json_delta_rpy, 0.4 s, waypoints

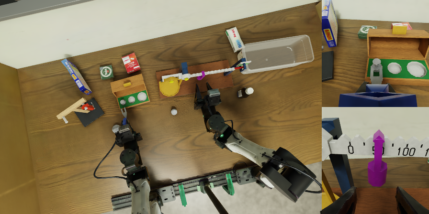R 444 -67 162, 99 -3 -15, -4 -100 -3, 41. L 368 291 125, 94 10 -34, 10 -99 0, 14. Camera 330 135 935, 9 -1 -100, -22 -97 -1

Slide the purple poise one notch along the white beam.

{"right": {"position": {"x": 5.6, "y": 0.9, "z": -1.2}, "rotation": {"roll": 0.5, "pitch": -0.1, "yaw": -0.6}}, "left": {"position": {"x": 0.5, "y": 0.0, "z": 0.7}, "rotation": {"roll": 0.1, "pitch": -0.4, "yaw": -0.5}, "grip": 0.00}}
